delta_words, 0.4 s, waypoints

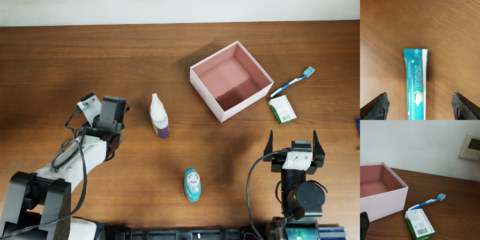R 280 727 249, 13 5 99, 96 -24 -11, 98. L -254 848 340, -40 75 53, 79 0 61, 56. Camera 920, -1 93 37, 100 1 0

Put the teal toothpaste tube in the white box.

R right 0 L left 13 down 56 away 7 tipnear 2 cw 1 tipleft 1 close 1
